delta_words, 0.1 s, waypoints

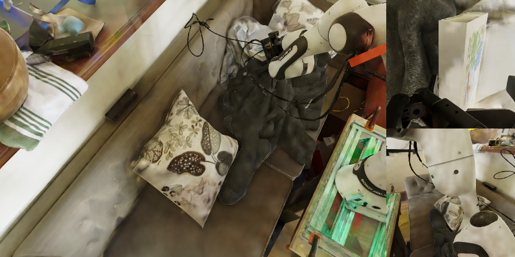R 396 987 946, -10 79 61, -38 -60 71, 87. Camera 1188, 0 89 45, 100 0 0

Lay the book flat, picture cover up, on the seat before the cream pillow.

R right 3 up 1 away 1 tipaway 1 open 1
